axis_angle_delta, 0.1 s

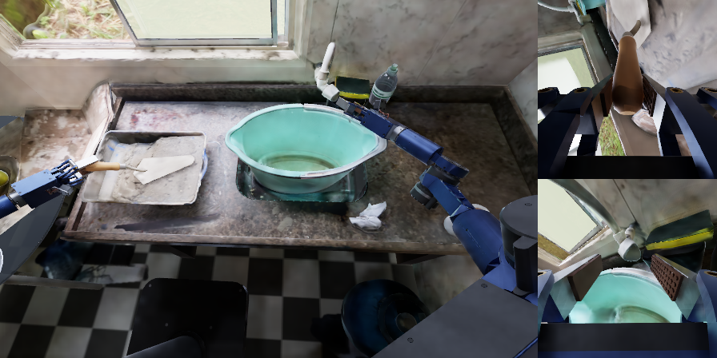R 717 -566 188, 79 53 -31, 29 -77 -57, 62. L 527 190 122, 77 -54 -35, -13 40 -91, 30. Camera 183 -383 773, 43 5 -90, 5 -100 -3

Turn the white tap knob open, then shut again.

right position: 0.0 0.0 0.0; gripper: 6.1
left position: 0.1 -0.3 0.7; rotation: 0.16 -0.65 -0.75 0.7; gripper: 0.0
